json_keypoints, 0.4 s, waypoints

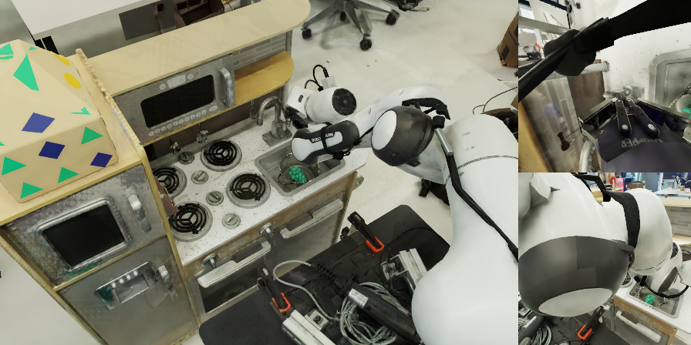R 817 -228 84, 70 -3 -71, -71 4 -70, 0. Camera 13 347 1006, 54 -31 -78, -50 -87 0
{"arm": {"points": [733.2, -224.1, 169.1, 824.4, -228.0, 90.6, 810.2, -227.3, 76.6]}}

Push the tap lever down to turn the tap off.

{"arm": {"points": [765.6, -223.7, 165.5, 857.0, -227.2, 87.1, 842.8, -226.7, 73.1]}}
